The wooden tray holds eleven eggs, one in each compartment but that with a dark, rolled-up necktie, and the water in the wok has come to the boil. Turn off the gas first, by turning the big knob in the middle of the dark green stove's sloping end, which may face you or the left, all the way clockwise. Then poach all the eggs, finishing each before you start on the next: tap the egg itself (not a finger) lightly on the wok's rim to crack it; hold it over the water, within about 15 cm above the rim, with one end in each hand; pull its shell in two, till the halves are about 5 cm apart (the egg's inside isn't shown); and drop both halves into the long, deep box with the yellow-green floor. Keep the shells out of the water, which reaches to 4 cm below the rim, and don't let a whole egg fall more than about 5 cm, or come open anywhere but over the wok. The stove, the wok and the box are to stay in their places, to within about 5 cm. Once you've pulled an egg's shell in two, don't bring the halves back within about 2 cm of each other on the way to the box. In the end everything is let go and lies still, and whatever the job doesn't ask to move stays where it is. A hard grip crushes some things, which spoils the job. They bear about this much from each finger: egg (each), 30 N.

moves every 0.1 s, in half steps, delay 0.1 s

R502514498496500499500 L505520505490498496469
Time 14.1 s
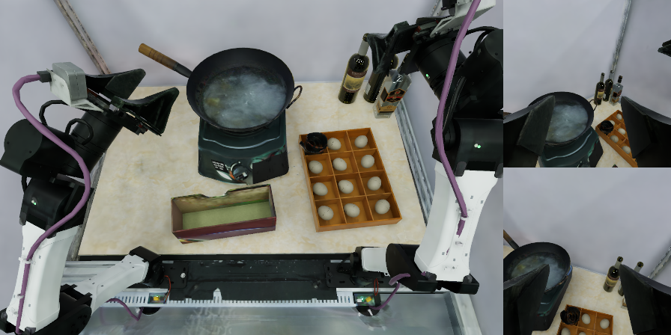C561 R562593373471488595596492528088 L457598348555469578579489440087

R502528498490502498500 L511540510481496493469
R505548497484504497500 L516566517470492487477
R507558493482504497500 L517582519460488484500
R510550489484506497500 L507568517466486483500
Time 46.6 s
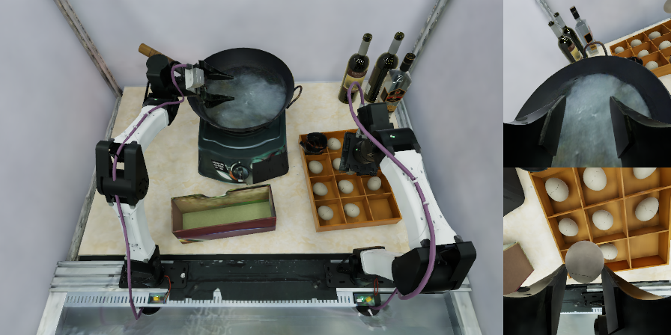C561 R564696354498591542599509486041 L483669409600499505505543410058

R442450535519474495490
R437450539523472496490
R437448543525470496490
R439448543527470496490
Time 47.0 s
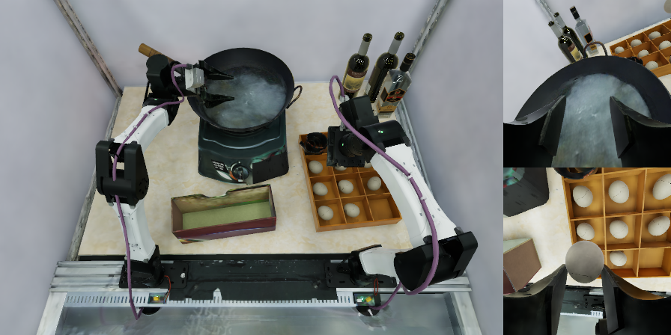C561 R553691357492588546600508501041 L483669409600499505505543410058

R433444552529468496490
R430444556533466497490
R435446552531468497490
R431446554533466497490
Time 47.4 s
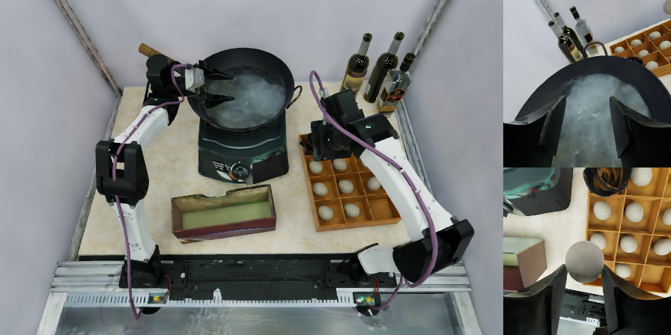C561 R543687362485585551598507518041 L483669409600499505505543410058

R426442555533464497490
R431444554533466499490
R424444555535464499490
R421446554535464499490
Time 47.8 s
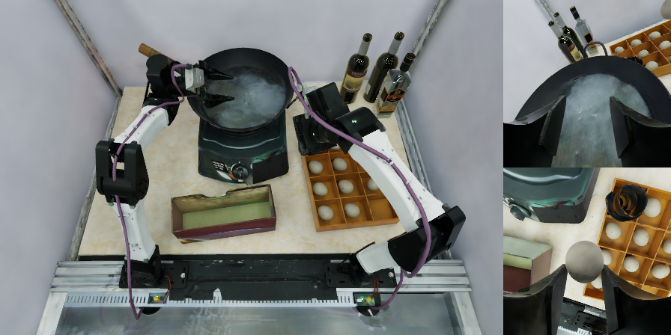C561 R533683367477581554594503534041 L483669409600499505505543410058

R425446551532466501490
R417444554534462503490
R415444553534460503490
R421446548532464505490
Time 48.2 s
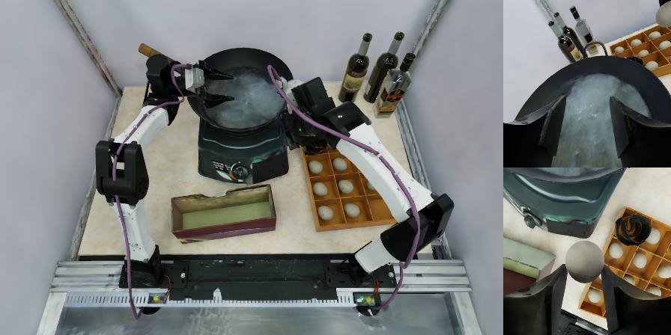C561 R523681372470577557587498548041 L483669409600499505505543410058

R413444549534460505490
R416446547534462505490
R418446546534462505490
R436448536529472507490
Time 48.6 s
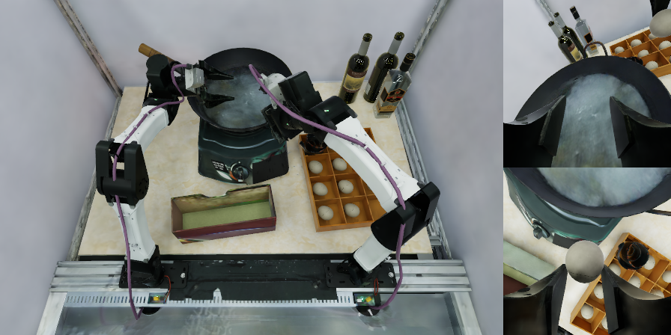C561 R513679378462573557578493562041 L483669409600499505505543410058

R448462534525478508490
R460470534521484507490
R462474536521486509490
R464478537519488509490
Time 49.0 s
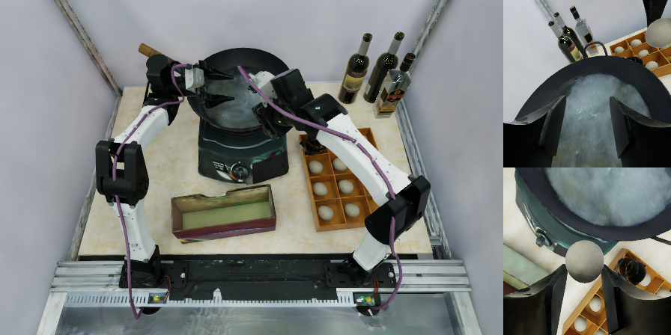C561 R508679381457570556573490568041 L483669409600499505505543410058

R466474533519490509490
R469472530519490509490
R471474530517492509490
R473476528517492509490
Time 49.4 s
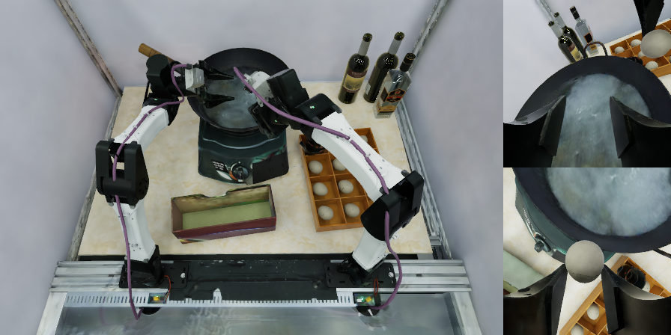C561 R505681384455569556571489570041 L483669409600499505505543410058

R473478528515492508490
R478474525515492508490
R480470521515494508490
R483466518515494508490
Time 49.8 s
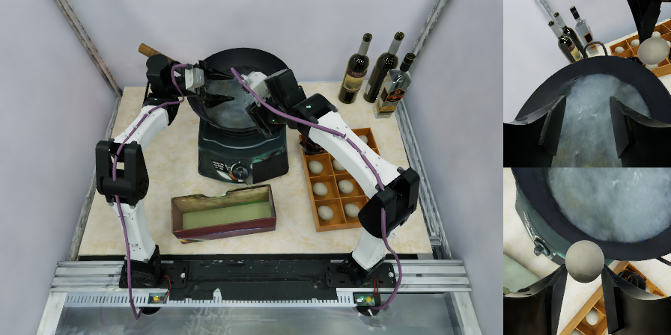C561 R503682385453569556569489571041 L483669409600499505505543410058

R483464516515494508490
R485464516515496508490
R485466516515496506490
R486468514513496506490
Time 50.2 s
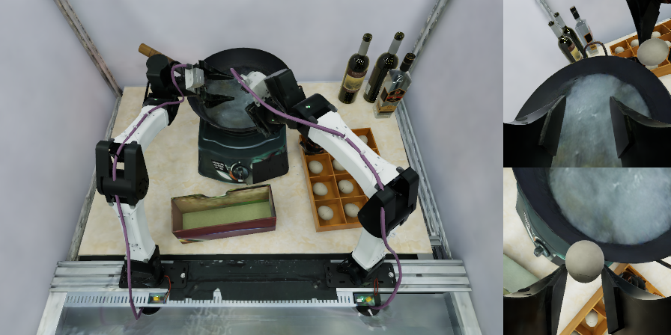C561 R503682386453568556569488572041 L483669409600499505505543410058

R490472511511498506490
R495478507507498505490
R498488502
R500494498
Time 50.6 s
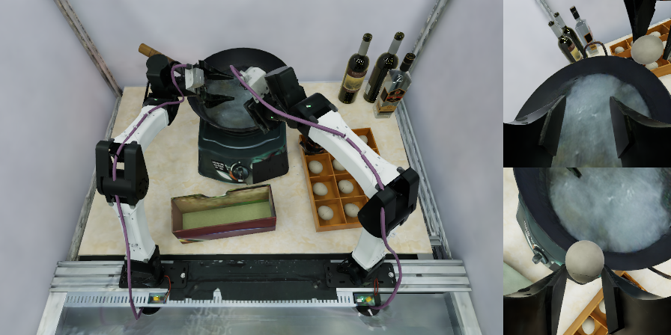C561 R501679388450564559568487572041 L483669409600499505505543410058

R503496496
R503496496
R503496496
R503496496
R503496496
R502498498
R503498496
R503498496
R503498496
R503498496
R503498496
R502498498
hold
